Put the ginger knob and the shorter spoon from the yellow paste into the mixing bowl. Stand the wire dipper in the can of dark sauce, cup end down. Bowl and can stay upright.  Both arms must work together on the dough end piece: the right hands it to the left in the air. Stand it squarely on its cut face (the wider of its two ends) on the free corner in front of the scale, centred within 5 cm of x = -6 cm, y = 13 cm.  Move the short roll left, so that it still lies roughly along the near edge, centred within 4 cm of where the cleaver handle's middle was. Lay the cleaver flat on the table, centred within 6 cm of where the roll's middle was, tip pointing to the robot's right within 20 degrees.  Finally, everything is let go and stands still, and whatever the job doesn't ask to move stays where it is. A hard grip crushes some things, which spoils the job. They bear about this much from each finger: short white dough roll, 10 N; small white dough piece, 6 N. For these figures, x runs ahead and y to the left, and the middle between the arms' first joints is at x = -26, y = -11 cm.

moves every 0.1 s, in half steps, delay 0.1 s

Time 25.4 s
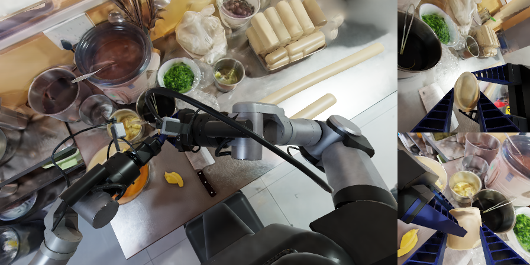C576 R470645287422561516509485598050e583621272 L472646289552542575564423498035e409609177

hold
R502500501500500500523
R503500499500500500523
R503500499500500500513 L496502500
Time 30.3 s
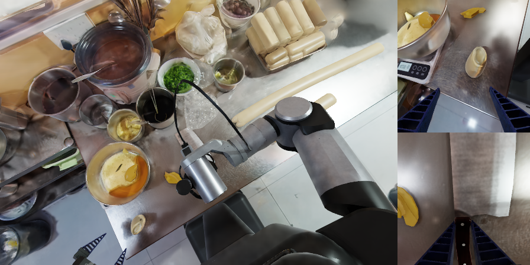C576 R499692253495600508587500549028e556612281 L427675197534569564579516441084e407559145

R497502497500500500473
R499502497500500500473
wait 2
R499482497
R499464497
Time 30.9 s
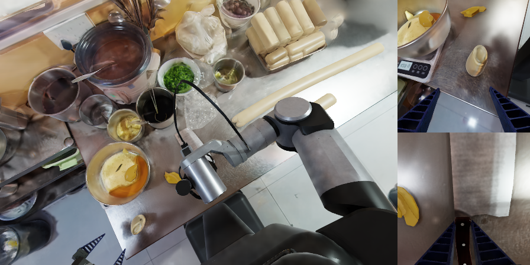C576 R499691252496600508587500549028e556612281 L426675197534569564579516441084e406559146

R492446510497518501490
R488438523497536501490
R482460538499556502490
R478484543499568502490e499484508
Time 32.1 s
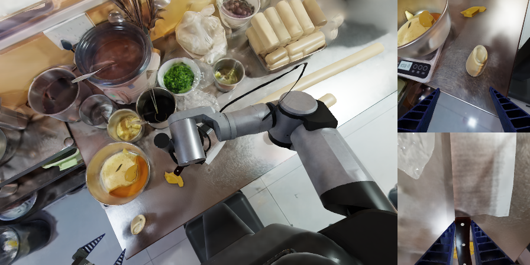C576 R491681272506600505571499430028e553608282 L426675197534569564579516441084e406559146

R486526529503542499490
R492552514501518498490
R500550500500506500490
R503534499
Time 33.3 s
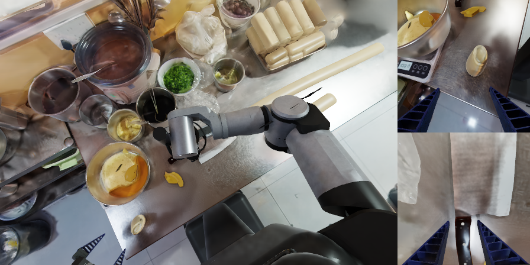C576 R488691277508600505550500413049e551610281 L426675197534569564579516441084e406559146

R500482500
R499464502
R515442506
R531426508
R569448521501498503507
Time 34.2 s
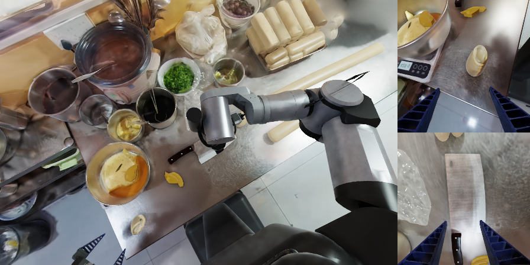C576 R512677284506600504550500414059e575600285 L426675197534569564579516441084e406559146

R620494529499500502506
R621496527497500501507
R621496527
R622496530499500502500
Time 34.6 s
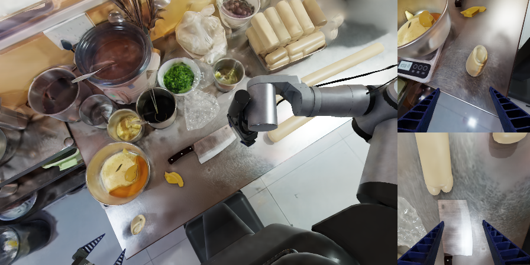C576 R537675291505600503551500414068e599589280 L426675197534569564579516441084e406559146

R622496530
R623498532499500502500
R624500535e547432452
R628500537497502501500e532438459
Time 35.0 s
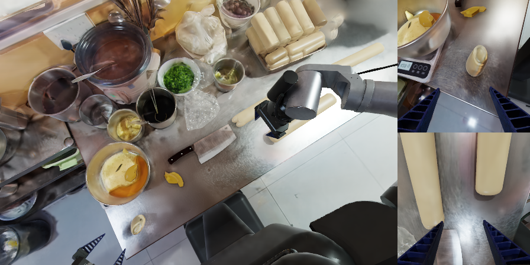C576 R562674297502600502553501415069e614573271 L426675197534569564579516441084e406559146

R626500536
R628500541
R628502537500504500500
R624502535
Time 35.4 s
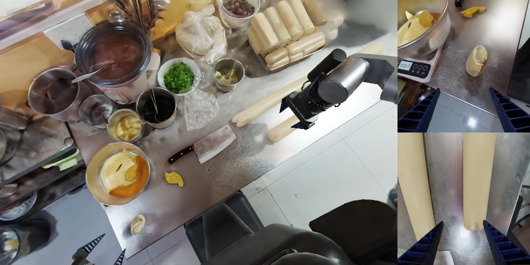C576 R586674305500600501554501416069e618563264 L426675197534569564579516441084e406559146

R624502535500502500500
R589500525
R562502517
R524504503
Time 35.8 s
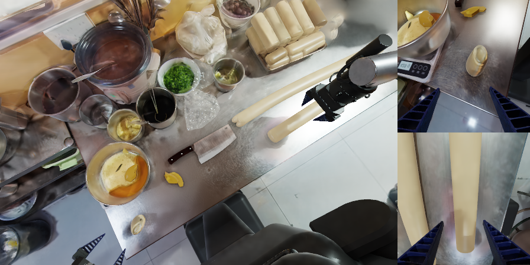C576 R607674311499600501553501416069e618561263 L426675197534569564579516441084e406559146

R512502498
R503502497
R503502497
R503502497
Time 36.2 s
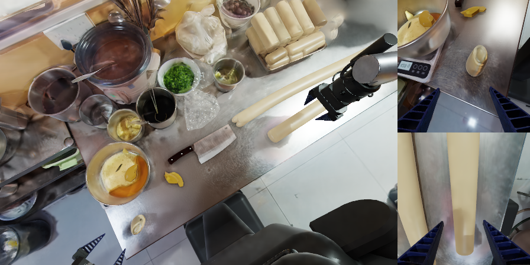C576 R609674312499600501553501415069e619562263 L426675197534569564579516441084e406559146

R503502497
hold
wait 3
R500512500
R500526500
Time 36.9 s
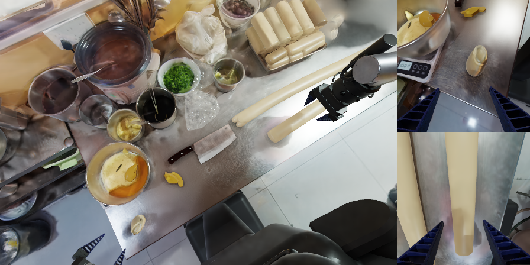C576 R609674311500600501553501415069e619563263 L426675197534569564579516441084e406559146

R499548497
R498562499
R496556500500500500495
R495544502500502500495
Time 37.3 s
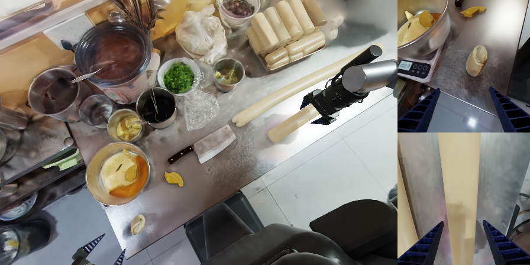C576 R609685310500600500553500415068e619570264 L426675197534569564579516441084e406559146

R497532503500502500494
R499526502500500500494
R500512504500500500494
R498506504500500500494
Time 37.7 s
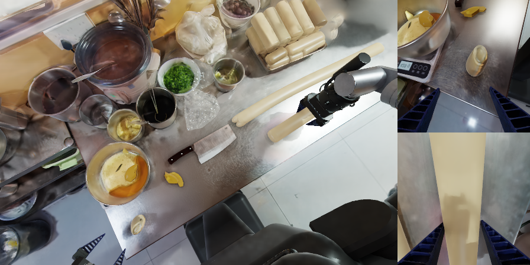C576 R609691310500600500552500415060e619576265 L426675197534569564579516441084e406559146

R497502503502500501494
R497500501500498500494
R499500497500500500494
R499500497500500500494
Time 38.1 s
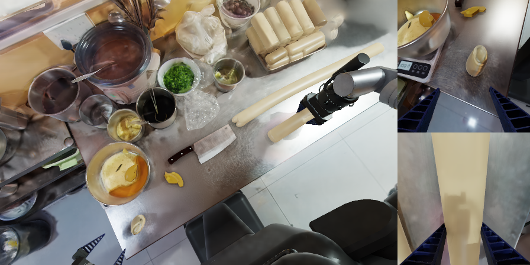C576 R609691311500600501553500415053e619577265 L426675197534569564579516441084e406559146

R498500499500500500495
R498500499500500500495
R498500499500500500507
hold
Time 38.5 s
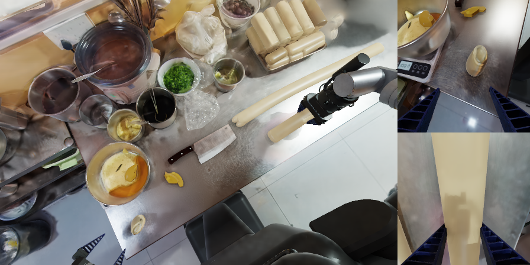C576 R609692311500600501552501415051e619576265 L426675197534569564579516441084e406559146

hold
hold
R500486500
R500474500
R503448503
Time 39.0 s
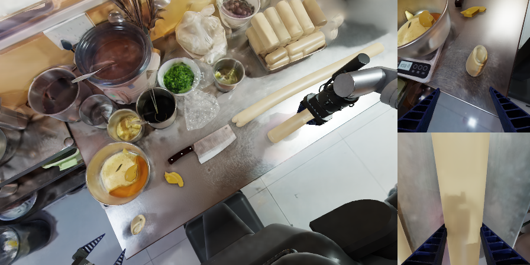C576 R609690310500600500553500415051e619575265 L426675197534569564579516441084e406559146

R502430505
R501442507
R500460504
R500480500
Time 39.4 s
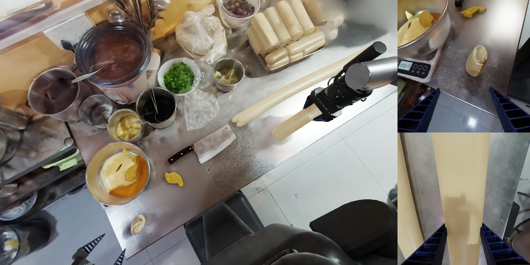C576 R609679310500600500552500415051e619566264 L426675197534569564579516441084e406559146

R502490505
R500498504
R500498504
R500498504
R500498504
R500498504
R501498503
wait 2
R485500494
R468500483
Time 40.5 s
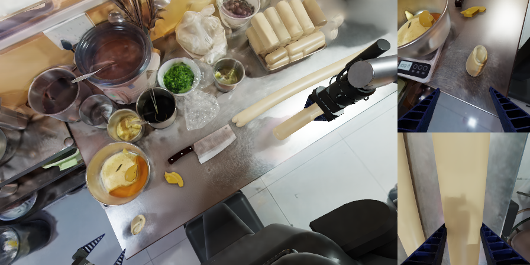C576 R608678311500600501552501415052e619564263 L426675197534569564579516441084e406559146

R430504459
R407504443
R386506430
R382504429498498504500
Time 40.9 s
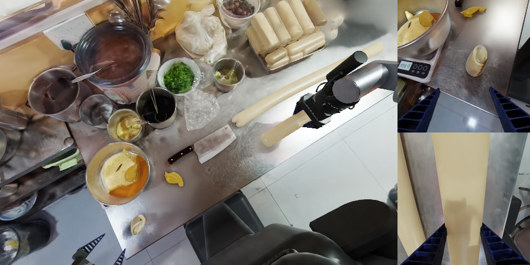C576 R595678302501600501551500414052e618561263 L426675197534569564579516441084e406559146

R377504431
R378504429
R378504429
R378502429499498502500
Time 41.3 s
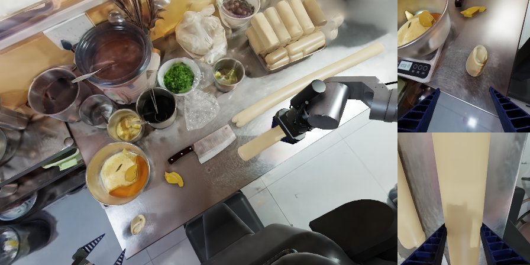C576 R572680289501600501550500413052e618567265 L426675197534569564579516441084e406559146

R378500427
R381500426
R384500423e448626527
R386500419e428632523
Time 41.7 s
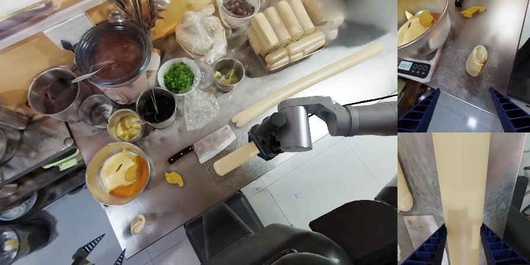C576 R549680274501600501549500413052e611587271 L426675197534569564579516441084e406559146

R386496419
R389496418
R392498415
R395498414499498502500
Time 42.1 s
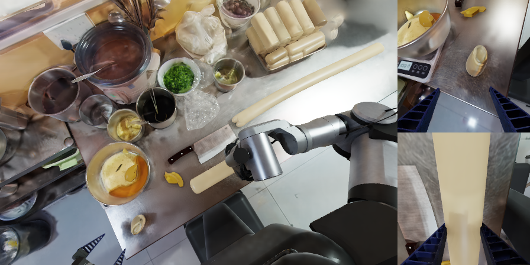C576 R526681258501600501549500413052e592610275 L426675197534569564579516441084e406559146

R404502422
R408508428e375528499
R446534457e430506502
R478556485
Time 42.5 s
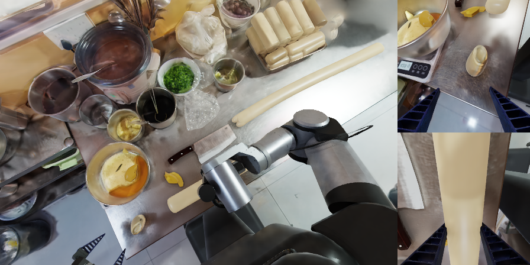C576 R507682243500600500549500413052e569621275 L426675197534569564579516441084e406559146

R501550498
R500532494
R498516495500498500523e494486510
R498506495500500500523e489480517
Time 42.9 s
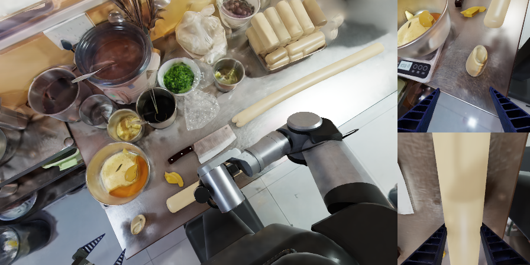C576 R506691242500600500549500413056e567622274 L426675197534569564579516441084e406559146

R500502500502498501514
hold
hold
hold
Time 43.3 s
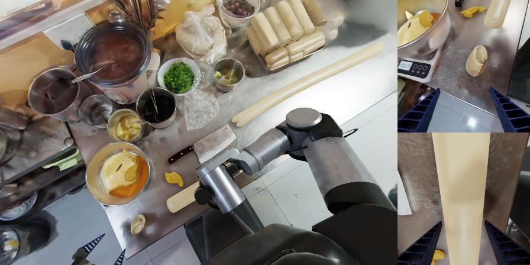C576 R506692242500600501550501413074e566619276 L426675197534569564579516441084e406559146

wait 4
R498484499
R498470499
R495446507
R492428514e478452532
R472446553503502499495e472440536
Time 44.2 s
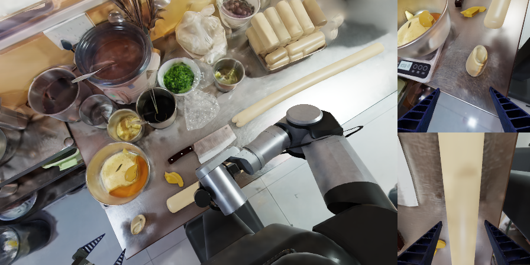C576 R506684242501600500550500413074e564616278 L426675197534569564579516441084e406559146

R451472588504500495495
R446488607505504493494
R442492606504504495494
R448496597502504494494
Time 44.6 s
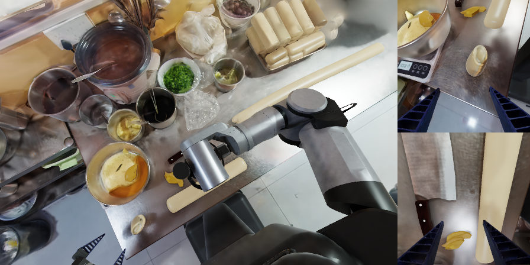C576 R497678259504600503551500414067e558607284 L426675197534569564579516441084e406559146

R450494592502504494494
R464496567502504494494e464470505
R476496542502504496494e474472505
R492500519501500498494
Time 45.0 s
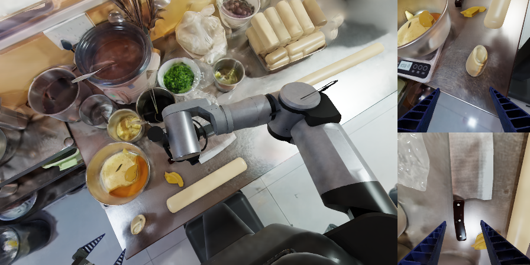C576 R488677274507600504550500413060e551602285 L426675197534569564579516441084e406559146

R500500506500500500494
R502502501500502500494
R502502501500502500495
hold
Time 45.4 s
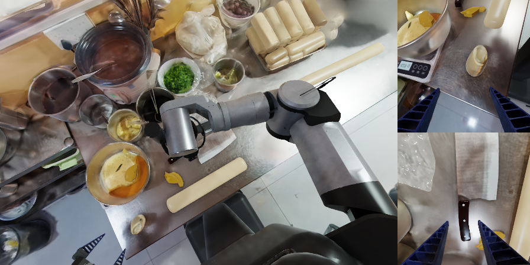C576 R487677277507600505550501413051e549600285 L426675197534569564579516441084e406559146

hold
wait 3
R502518501
R502538501
R506556500
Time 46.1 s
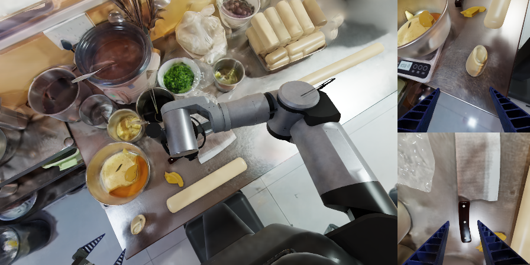C576 R487679277507600505550501413049e550601285 L426675197534569564579516441084e406559146

R506564500
R506552500
R504536500
R500518500500500500460
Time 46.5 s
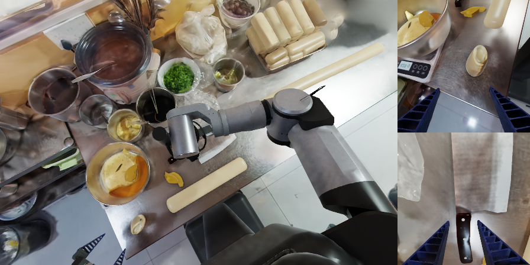C576 R488690277507600505550501413049e550606283 L426675197534569564579516441084e406559146

R500508500500500500460
R498502499500500500465
R500502500500500500473
R500502500500500500473
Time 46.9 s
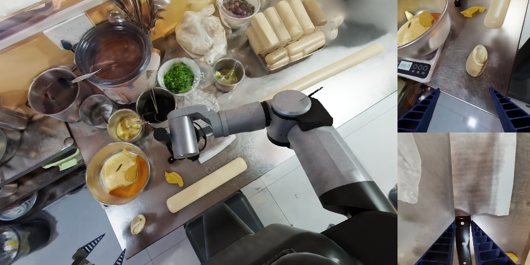C576 R488691277507600505550501413028e550606283 L426675197534569564579516441084e406559146

R498502499500500500473
R500486500
R500468500
R505442504
R510426508
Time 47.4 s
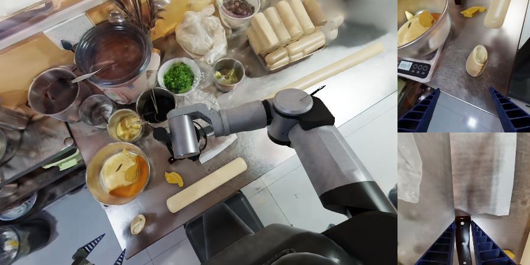C576 R489688277508600504550500413028e552605283 L426675197534569564579516441084e406559146

R550444520
R583468529
R611488534
R612494532
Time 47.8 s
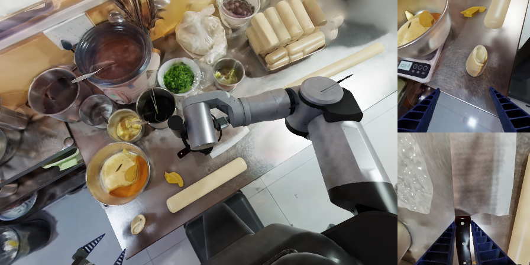C576 R502679282507600505550501413028e564599287 L426675197534569564579516441084e406559146

R616496534
R614496533
R616498534e606474472
R616498534e601470463
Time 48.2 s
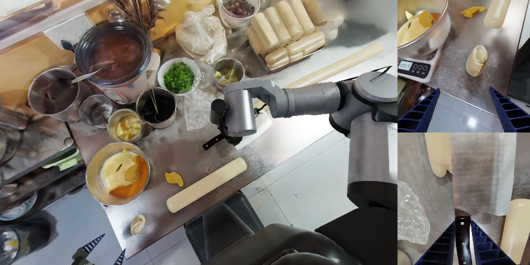C576 R526679290507600505550501413028e588592285 L426675197534569564579516441084e406559146

R616498534
R615496536
R617496537
R618498539
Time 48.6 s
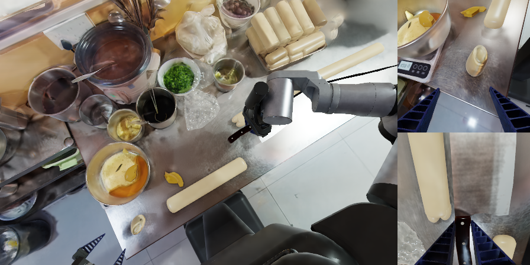C576 R551679297507600505551501414028e606583277 L426675197534569564579516441084e406559146

R619498542
R620498540
R619498542
R624498541
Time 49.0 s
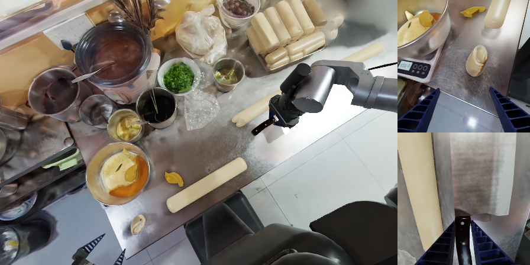C576 R575679305506600505551501414028e615571270 L426675197534569564579516441084e406559146

R602512535
R583526529
R540544512
R516556504
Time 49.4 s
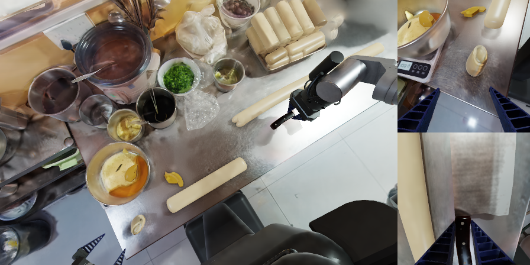C576 R594683311507600505550501414028e617569267 L426675197534569564579516441084e406559146

R498546499e502548501
R501528503e503534497
R500512506502502501523
R498504504500502500523
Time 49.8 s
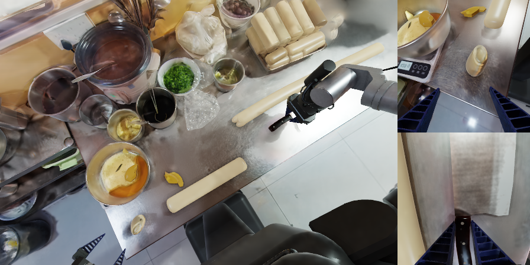C576 R594691311507600505550501413029e617577267 L426675197534569564579516441084e406559146

R499500502500500500520
hold
R497498503
R497498503
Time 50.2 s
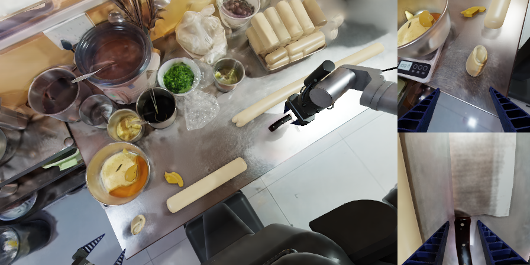C576 R595691311507600505550500413050e617577267 L426675197534569564579516441084e406559146

hold
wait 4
R500488500
R498478499
R496454498500500500506
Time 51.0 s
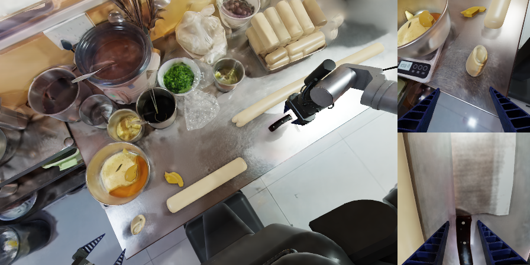C576 R594690311507600505550501413050e617575267 L426675197534569564579516441084e406559146

R495438496500502500506
R498434499502500501522
R497442497500500500519
R499458497500500500522
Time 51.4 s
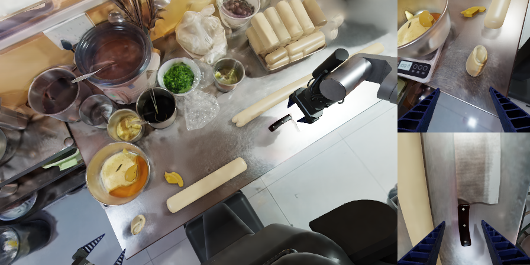C576 R594679311507600505550501413063e618567266 L426675197534569564579516441084e406559146

R498470499499500502513
R498484499500500500507
R500494500
hold
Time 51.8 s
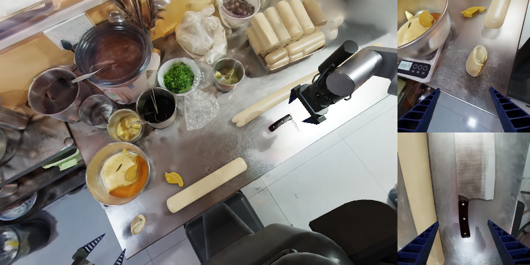C576 R594673311507600505549501413085e618562264 L426675197534569564579516441084e406559146

hold
hold
hold
hold
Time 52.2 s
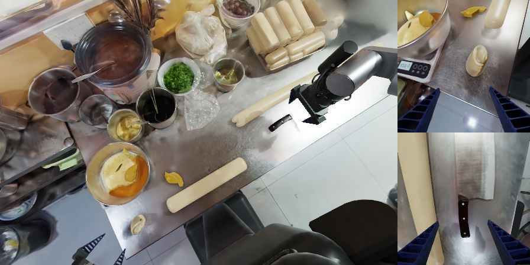C576 R594673311507600505550501413085e618562264 L426675197534569564579516441084e406559146

hold
hold
hold
hold
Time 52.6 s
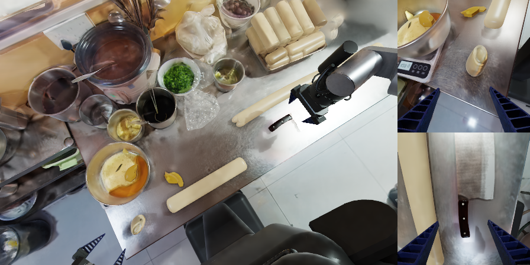C576 R594673311507600505550501413085e618562264 L426675197534569564579516441084e406559146

hold
hold
hold
hold
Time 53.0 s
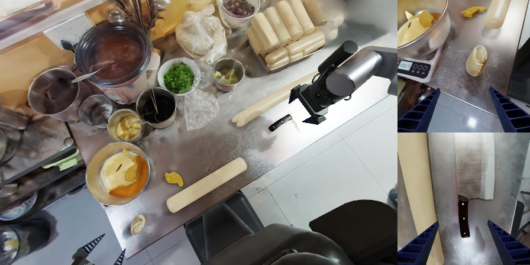C576 R594673311507600505550501413085e618562264 L426675197534569564579516441084e406559146

done
